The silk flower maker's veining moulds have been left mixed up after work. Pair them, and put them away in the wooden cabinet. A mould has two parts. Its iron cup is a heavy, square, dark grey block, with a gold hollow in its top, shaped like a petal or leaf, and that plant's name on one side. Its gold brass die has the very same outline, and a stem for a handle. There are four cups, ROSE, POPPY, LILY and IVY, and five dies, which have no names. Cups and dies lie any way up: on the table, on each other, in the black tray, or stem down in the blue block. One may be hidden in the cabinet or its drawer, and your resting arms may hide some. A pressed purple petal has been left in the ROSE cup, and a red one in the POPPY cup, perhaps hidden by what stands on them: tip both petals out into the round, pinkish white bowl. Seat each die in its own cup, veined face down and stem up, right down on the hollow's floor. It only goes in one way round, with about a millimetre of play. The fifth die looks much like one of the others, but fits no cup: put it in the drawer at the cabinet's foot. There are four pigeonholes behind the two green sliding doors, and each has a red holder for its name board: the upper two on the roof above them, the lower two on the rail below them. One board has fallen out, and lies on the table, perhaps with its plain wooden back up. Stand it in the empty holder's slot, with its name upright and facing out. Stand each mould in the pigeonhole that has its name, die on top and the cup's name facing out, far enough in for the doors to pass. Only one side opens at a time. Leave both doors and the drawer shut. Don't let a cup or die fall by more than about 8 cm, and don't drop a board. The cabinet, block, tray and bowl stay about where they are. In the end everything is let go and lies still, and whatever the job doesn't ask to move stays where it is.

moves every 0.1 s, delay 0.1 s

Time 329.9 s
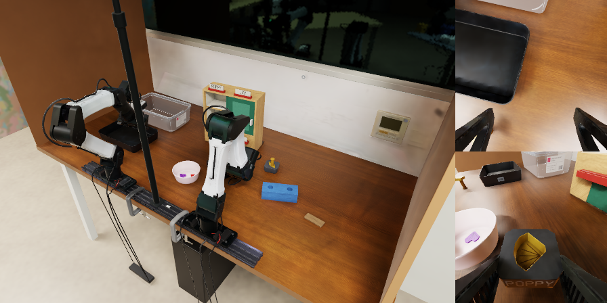C535 R485713530438530572577506564060 L397687569517587547594500467081

R500516495504499496490
R500513496503500496490
R500509497502500496490
R500509497501500497490
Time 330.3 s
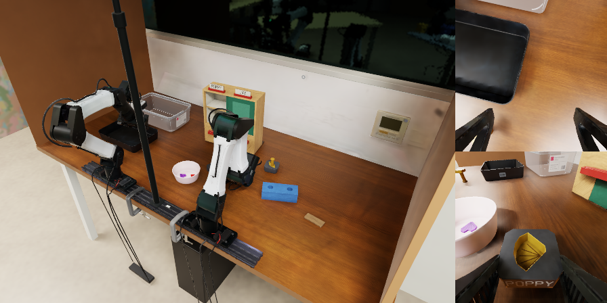C535 R485716530437529572576503565060 L397687569517587547594500467081

R500510498501500497490
R500512498501501497490
R501512499501501497490
R501509498
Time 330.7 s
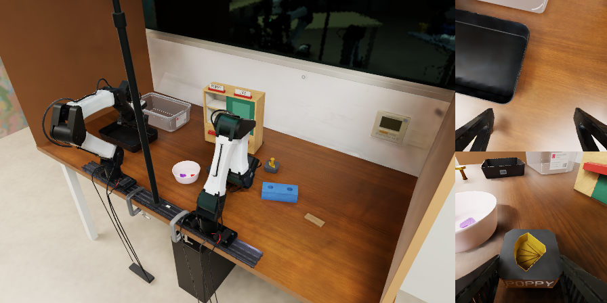C535 R485719529437529572576502565060 L397687569517587547594500467081

R500506498
R501503500501501497490
R501502500501501497490
R501503499500501497490
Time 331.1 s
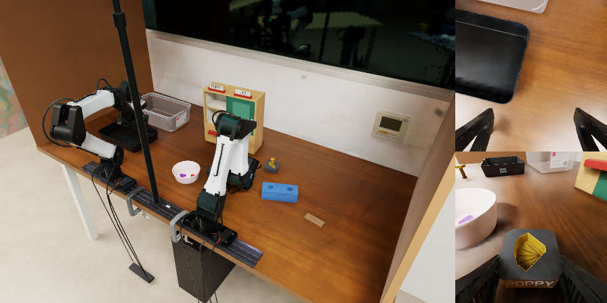C535 R485720529437529572576502565060 L397687569517587547594500467081

R501503499
R501503499
R501503499
R501502500
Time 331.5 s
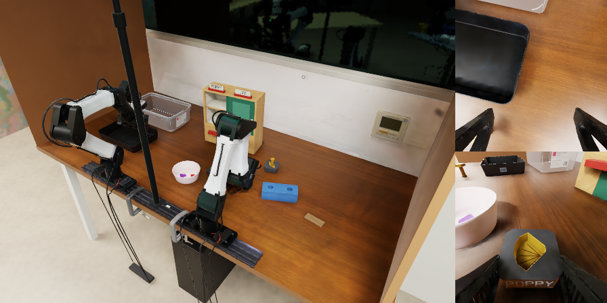C535 R485720529437529572576501566060 L397687569517587547594500467081

R501502500
hold
hold
hold
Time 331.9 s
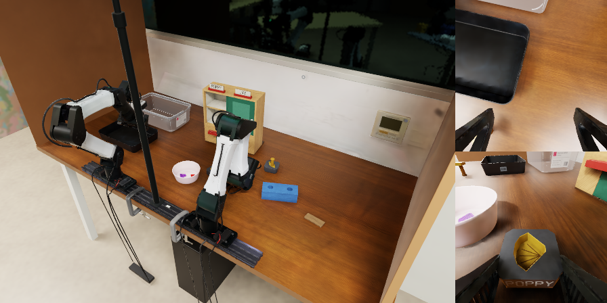C535 R485720529437529572575500566060 L397687569517587547594500467081

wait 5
R501501500499501499533
R501501500499501500533
R501501501499501500526
R501502501
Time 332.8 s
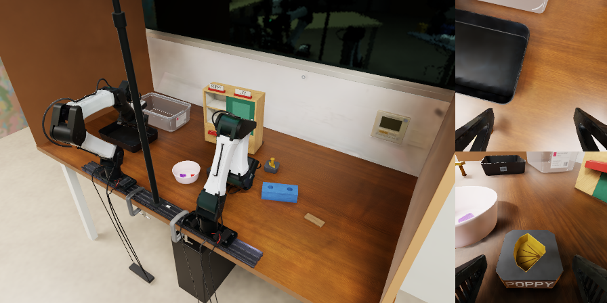C535 R485720529437529572576500566092 L397687569517587547594500467081

hold
hold
hold
hold
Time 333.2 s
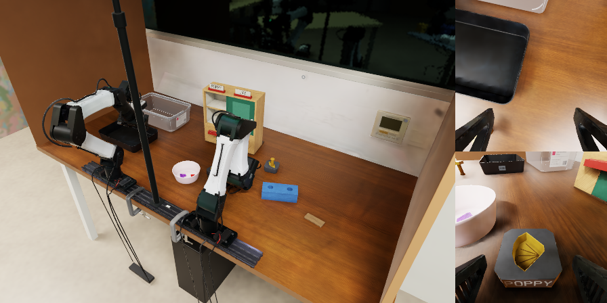C535 R485720529438530573576500565092 L397687569517587547594500467081

R503499496
R506498492
R512494488
R515490486504499498500
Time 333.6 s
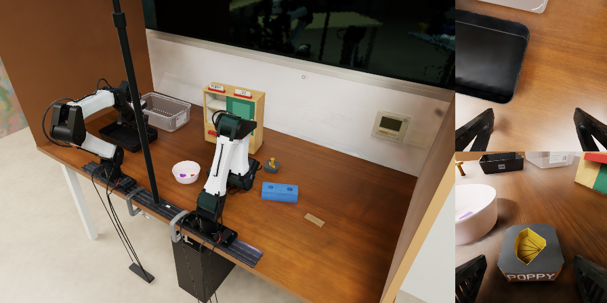C535 R486721527438532572577505564092 L397687569517587547594500467081

R516489486506498497500 L510499500500503499500
R516487488508497495500 L519497499501506498500
R515485494509498494500 L532495499502509496500
R514484498510500493500 L540492500503510494500
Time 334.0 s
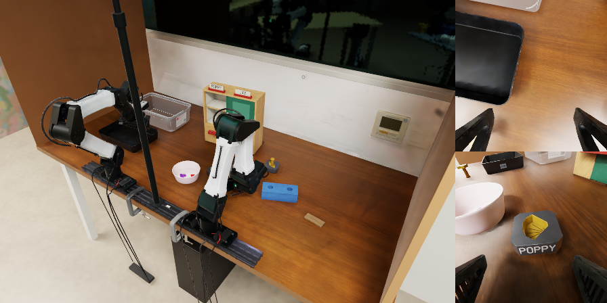C535 R489720520438533571577511562092 L401687568519587546592500462081

R512484501510500494500 L537492501503508494500
R510484498506503496500 L538493500503507493500
R509484496504506498500 L541492499503508492500
R508484493502509499500 L544494496503509492500
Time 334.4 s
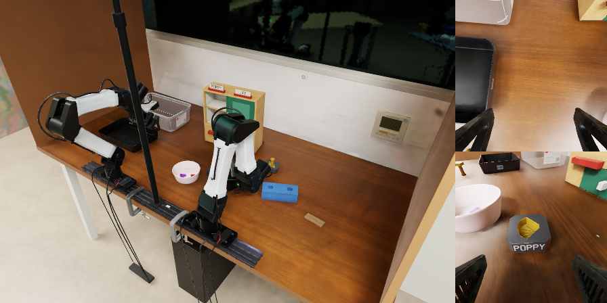C535 R493716520442532575579501561092 L414686567530584545587496450081

R506490494499508501500 L532495497502506494500
R506490494496510502500 L532498495502506495500
R509488494496513502500 L536500494502507494500
R511485494496515502500 L542503491502510494500
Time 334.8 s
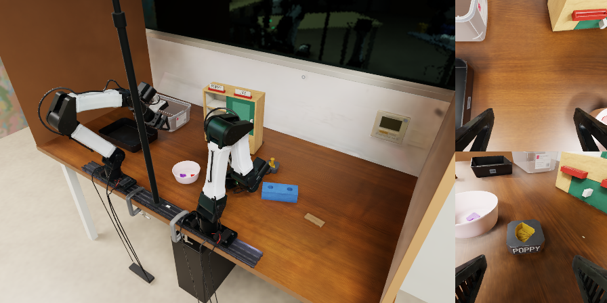C535 R495711518449533580584498554092 L426685566541580544580492441081

R509491495495512503500 L528505492500506496500
R508492496495513503500 L528509489500507497506
R508491496495514502500 L533509488501508496506
R508487496495515502500 L539511485501511495500
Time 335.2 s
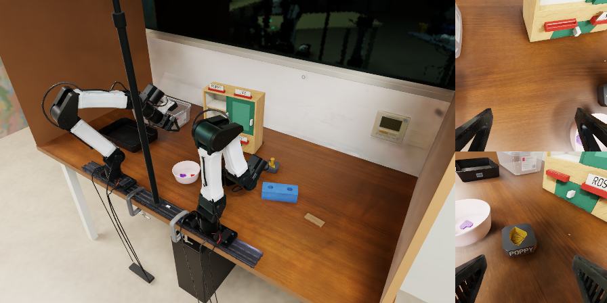C535 R497706516462535586591499541092 L440685564552575541572488431087

R507491498495512502500 L527511488499507497500
R506493498495512503500 L527512487499508497500
R506494498494514503500 L533512486500509496500
R505490498495515503500 L539515483501511496500
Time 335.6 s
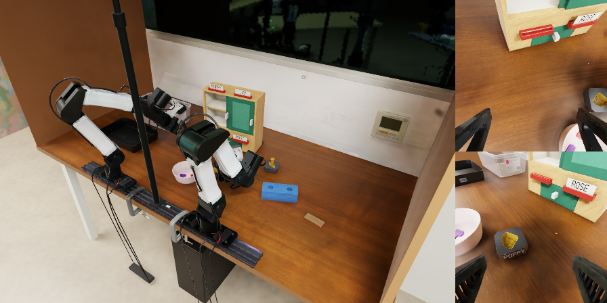C535 R499701516472537589595499530092 L449687561558571539565487425087

R505494499496512502500 L527514485500509498500
R506495499495513503500 L526514484500509498500
R505495499494514503500 L532513483501511496500
R507489500495516501500 L539516480501513495500
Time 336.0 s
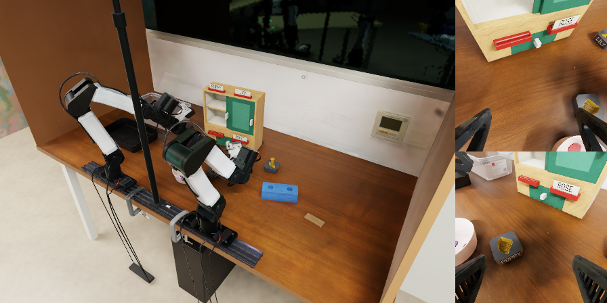C535 R500697516484540590599501517092 L462690558567566535556485419087

R507492500496513501500 L526516482499511498500
R510492501496514501500 L526517481500512499500
R510490502496515500500 L532515481501513496500
R511483503497517499500 L539518477502515496500
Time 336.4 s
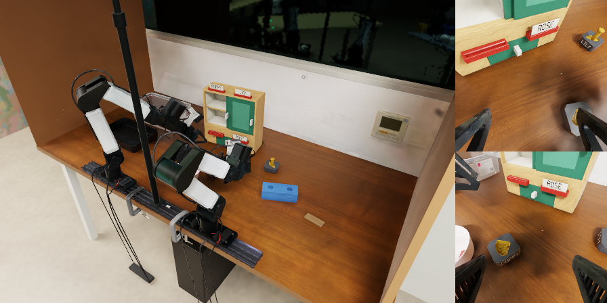C535 R501695515493543590600503506092 L470694555572563530549484414087

R513483504499514498500 L528514481501512498500
R516479506499516498500 L529510481501513497506
R515479505498517498500 L537505483502514493506
R514476505499517497500 L541506482503515493500
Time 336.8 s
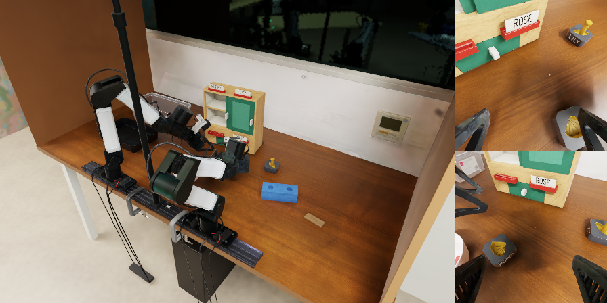C535 R501693514504548588600503493092 L479700551577560523539485409091

R517475504500519497500 L541508480503516494500
R518477503499520497500 L542506481503516493500
R517480503500519497500 L541504482503516493500
R517482502501517497500 L537505482503515493500
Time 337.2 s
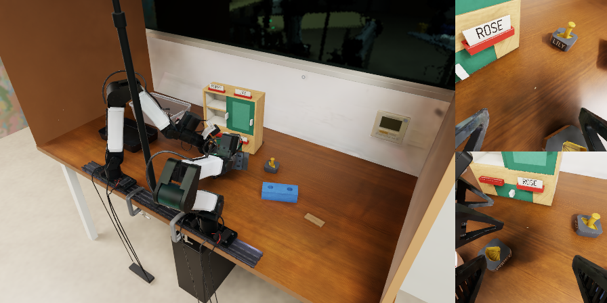C535 R503690514517551584598501479092 L491705547582555514526485405092

R514485502501512498500 L536504482503515493500
R511486502502508498500 L535505482502515493500
R508485504502505498500 L538505482503516493500
R505486505502503498500 L540506482503517492500
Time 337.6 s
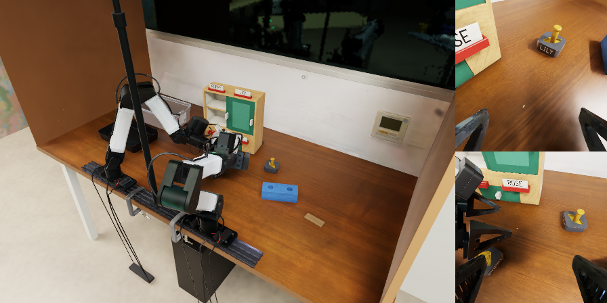C535 R506689514527552581595500468092 L501709545586550506515487402092

R503486505502501498500 L544507484504519491500
R503486505 L545509485504521490500
R502490504 L538507486504519492500
R501496502 L535505489504519492500
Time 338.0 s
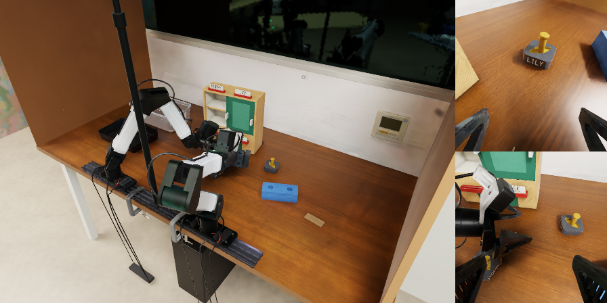C535 R507686514529550582594500467092 L514713543590543494499489401092

L535502491504519491500
L529502492504517492500
L522503495503515493500
L519502498502513494500
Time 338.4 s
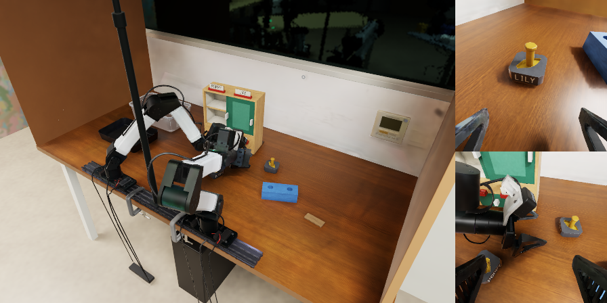C535 R507686515529549582594499467092 L524715541591537482483494402092

L514501498502510495500
L511502497501509496500
L511502498501509497500
L509502499501507498500
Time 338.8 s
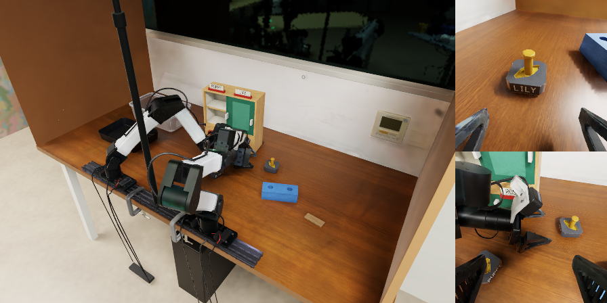C535 R507685515529549582594499467092 L528715541591533475475497403092

L508501500501507497500
L509501500501507497500
L509503500501507498500
L508503500501507498500
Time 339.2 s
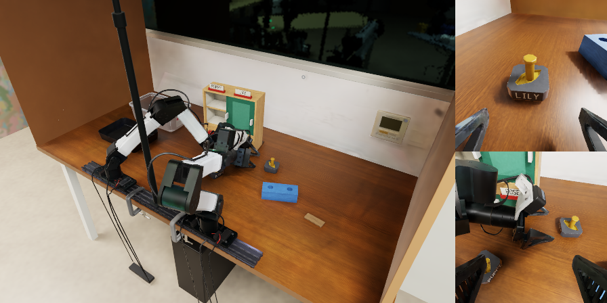C535 R507685515529549582594499467092 L531715542591531471470498405092

L508502500501507497500
L508502501501507497500
L505502501500505498500
L503502499500504499500
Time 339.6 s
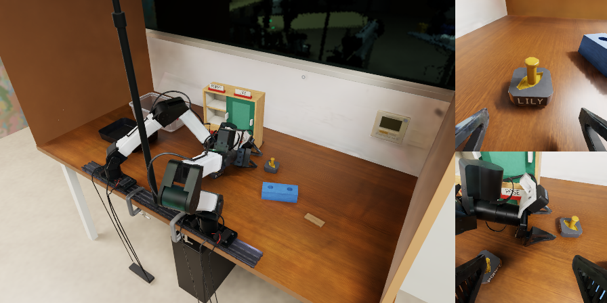C535 R507685515529549582594499467092 L533716543590530468466500406092

L502502498500504499500
L502502497500503499500
L502502498500503499500
L501503498
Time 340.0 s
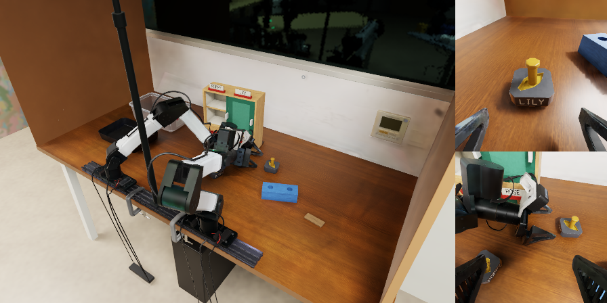C535 R507685515529549582594499467092 L534716543590529467465500406092

L501502498
hold
hold
hold
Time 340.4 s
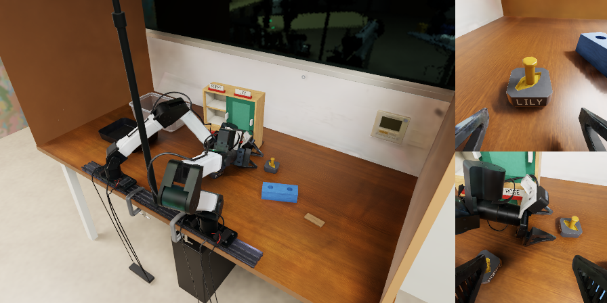C535 R507685515529549582594499467092 L534716542589529465463500407092

hold
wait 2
L508503498
L516506495500501500500
L514506494
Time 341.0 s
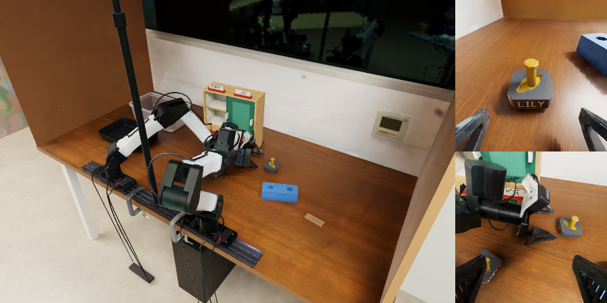C535 R507685515529549582594499467092 L535716543589529465463501407092

L513505492
L514503491
L516502491
L513502493
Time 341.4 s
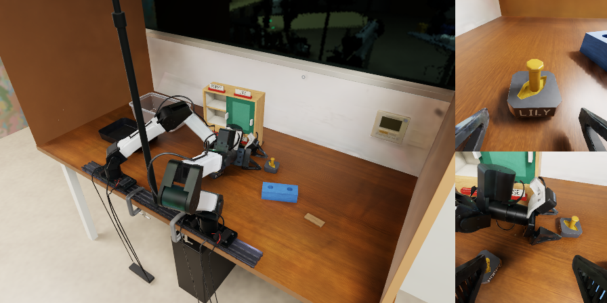C535 R507685515529549582594499467092 L540718542588529463461501408092

L511502494
L510503493
L510503491
L511504490
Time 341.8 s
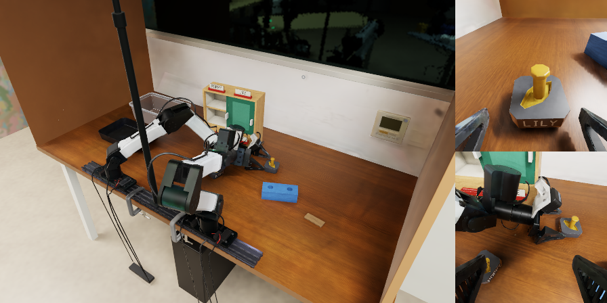C535 R507685515529549582594499467092 L542719542589528463461502408092

L510503490
L507502491
L505501492
L504501493
